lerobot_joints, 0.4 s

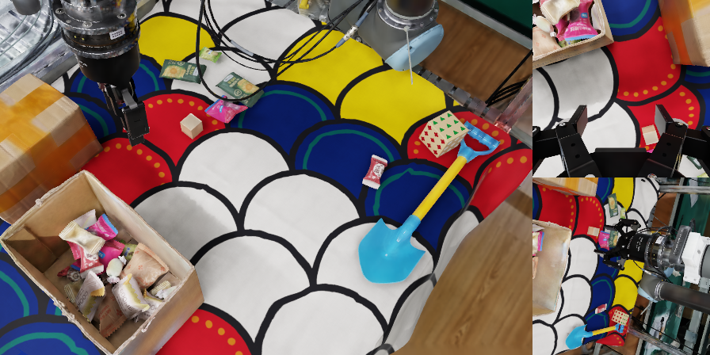R joints -19 -82 83 -96 -88 2, 582 -70 189, 9 0 -100, -33 -94 -3, 75. Camera 784 327 744, -41 -28 -87, -62 79 4
{"j1.pos": -19.1, "j2.pos": -81.7, "j3.pos": 83.3, "j4.pos": -95.5, "j5.pos": -87.7, "j6.pos": 2.3, "grip.pos": 85}

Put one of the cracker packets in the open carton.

{"j1.pos": -33.8, "j2.pos": -95.1, "j3.pos": 103.2, "j4.pos": -99.1, "j5.pos": -88.1, "j6.pos": 10.5, "grip.pos": 85}
